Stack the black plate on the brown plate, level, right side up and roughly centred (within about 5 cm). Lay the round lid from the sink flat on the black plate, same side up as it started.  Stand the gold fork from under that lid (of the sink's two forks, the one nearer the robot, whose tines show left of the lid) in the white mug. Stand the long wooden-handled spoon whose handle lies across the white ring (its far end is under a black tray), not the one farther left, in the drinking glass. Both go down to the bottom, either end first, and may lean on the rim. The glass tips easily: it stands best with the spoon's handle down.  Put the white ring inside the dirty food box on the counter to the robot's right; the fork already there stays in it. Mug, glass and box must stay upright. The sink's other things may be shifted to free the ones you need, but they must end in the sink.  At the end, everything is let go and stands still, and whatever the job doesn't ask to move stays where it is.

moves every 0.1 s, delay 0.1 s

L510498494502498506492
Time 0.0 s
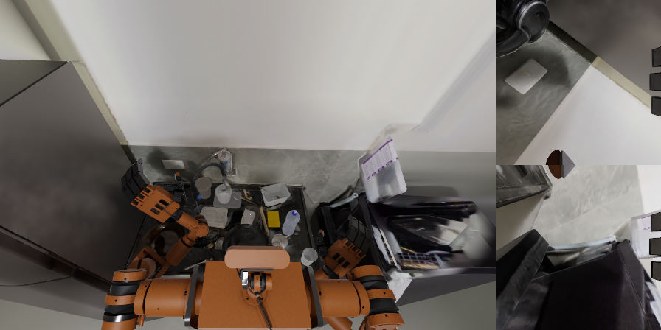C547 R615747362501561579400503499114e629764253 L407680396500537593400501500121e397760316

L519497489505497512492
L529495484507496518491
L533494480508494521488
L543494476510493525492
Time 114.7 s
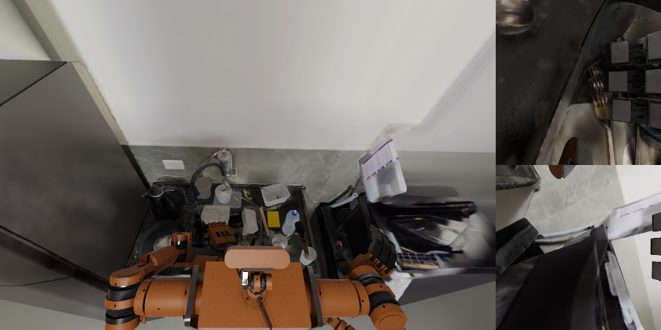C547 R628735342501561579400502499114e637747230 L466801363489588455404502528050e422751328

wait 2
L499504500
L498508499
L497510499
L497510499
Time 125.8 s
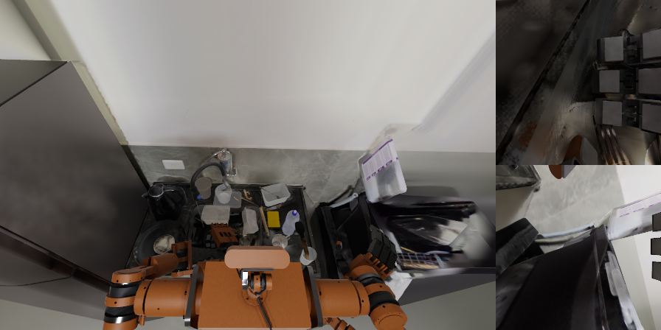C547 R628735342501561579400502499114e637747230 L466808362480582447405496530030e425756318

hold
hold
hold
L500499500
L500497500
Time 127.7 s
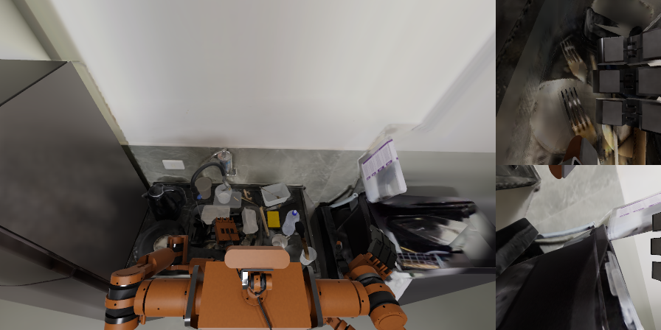C547 R628735342501561579400502499114e637747230 L477802374486595471416505555030e414751329

L519497506508524489500e466475530
L512501497503521491500e469476525
L505504493500516494500e475480519
L499504495499509497500e484486512
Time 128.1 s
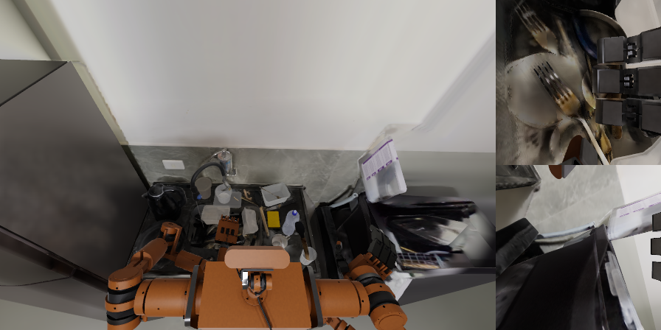C547 R628735342501561579400502499114e637747230 L483802374493598480438511578030e402743339

L498502498500503499500e494494504
hold
hold
hold
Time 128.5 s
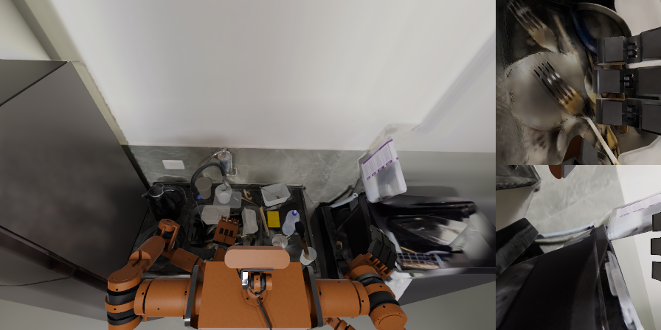C547 R628735342501561579400502499114e637747230 L482803374493598480440512579030e401741341

hold
L497500497498496502500
L493499495497492505500
L490498491495486507500
L488498488494483509500
L487499486493481510500
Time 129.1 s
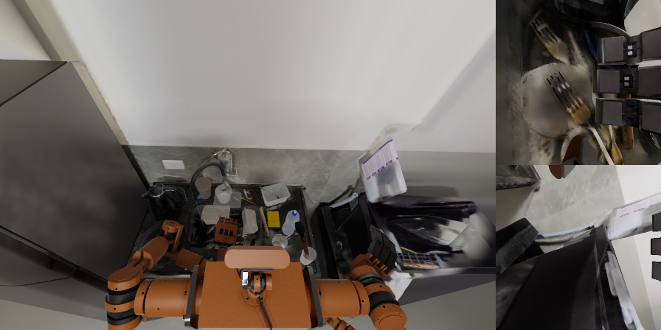C547 R628735342501561579400502499114e637747230 L478802371487595473426509567030e408743339

L486500486492480511500
L485502486491479510500
L485503487491479510500
L486505488492482509500
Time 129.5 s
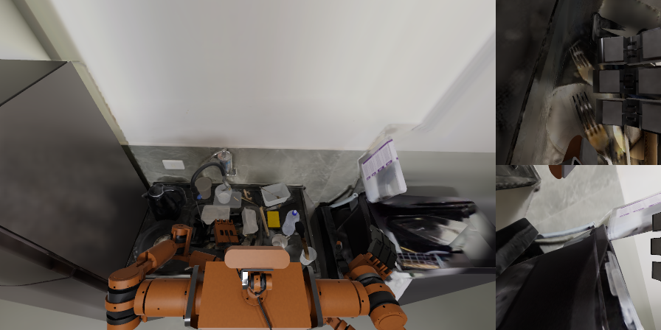C547 R628735342501561579400502499114e637747230 L472802367483590459410503544030e420745335

L487506488493483507500e520507485
L490505491494486506500e515507486
L492504493495489505500
L496502496497495502500
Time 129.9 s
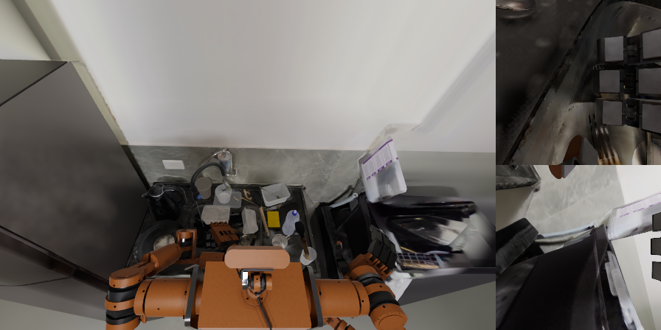C547 R628735342501561579400502499114e637747230 L466804362485583446402495521030e429747331

hold
hold
hold
hold
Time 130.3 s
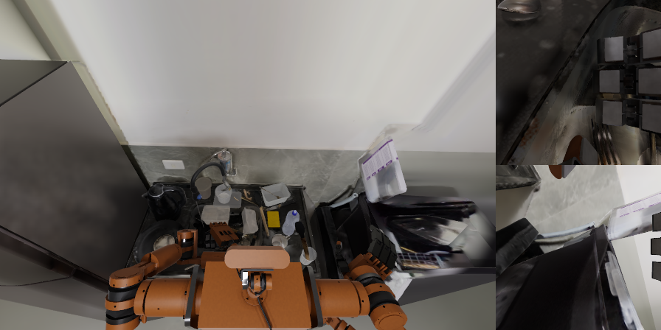C547 R628735342501561579400502499114e637747230 L466804362485582445402495520030e430747330

L501503500
L501505500
L501506500
L501506500501500500500
L501506500e502507490
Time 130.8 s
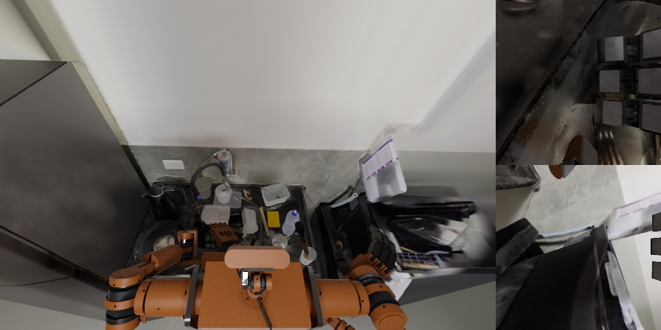C547 R628735342501561579400502499114e637747230 L466807362485582445402495519030e430748329

L500505500e501508489
L500505499
L500504499
L500502500
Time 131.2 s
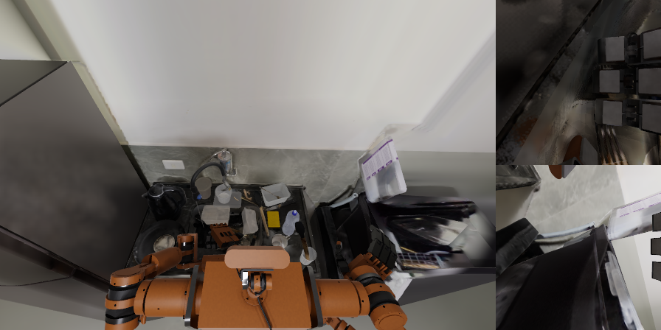C547 R628735342501561579400502499114e637747230 L466808362485583446402495520030e430750326

hold
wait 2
L500501500500501500500
L500500500500502500500
L500500500500504500500
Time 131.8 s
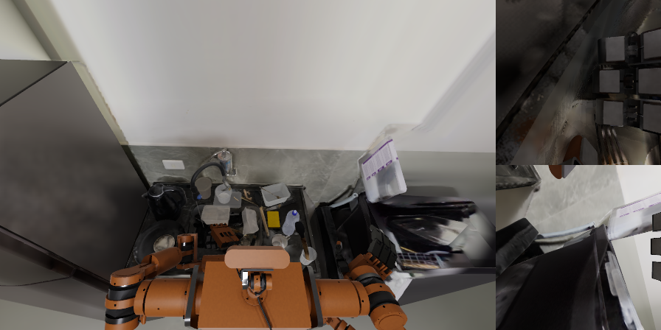C547 R628735342501561579400502499114e637747230 L466809362485582446402495520030e430750326

L500500500500505501500
L499500500500506501500
L499500500499506500500e490506496
L499500500499505500500e491506495
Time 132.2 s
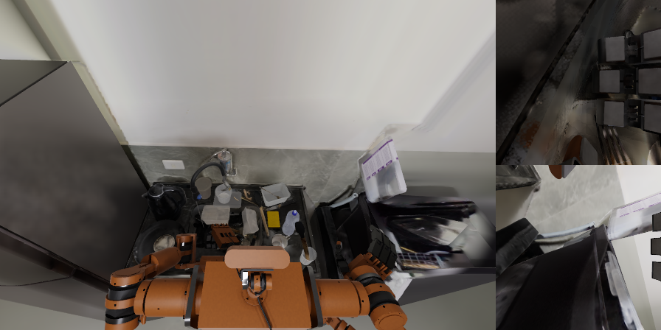C547 R628735342501561579400502499114e637747230 L466809362479582447404495529030e428751326

L499501499500503500500
hold
hold
hold
